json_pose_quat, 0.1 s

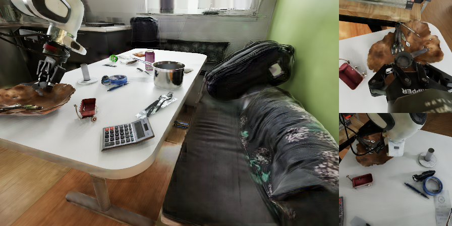R 402 215 71, -55 -5 -83, -12 99 2, 52. Camera 265 -509 318, 66 55 -51, 65 -76 3
{"arm": {"position": [0.402, 0.215, 0.071], "rotation": [0.289, 0.062, -0.955, 0.010], "gripper": 0.052}}

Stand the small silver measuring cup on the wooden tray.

{"arm": {"position": [0.399, 0.213, 0.066], "rotation": [0.300, 0.084, -0.950, 0.029], "gripper": 0.011}}
